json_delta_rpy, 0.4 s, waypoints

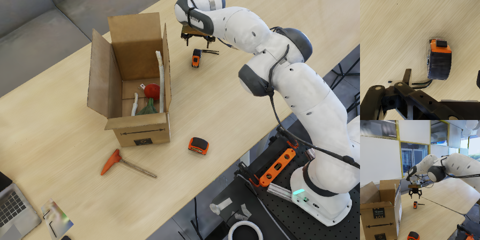R 737 -96 103, -10 11 -99, 75 66 -1, 84. Camera 58 554 1228, 35 -28 -89, -64 -77 -1

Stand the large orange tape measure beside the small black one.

{"arm": {"position": {"x": -1.2, "y": 3.3, "z": -64.1}, "rotation": {"roll": 0.5, "pitch": 0.0, "yaw": -5.4}, "grip": 0.83}}
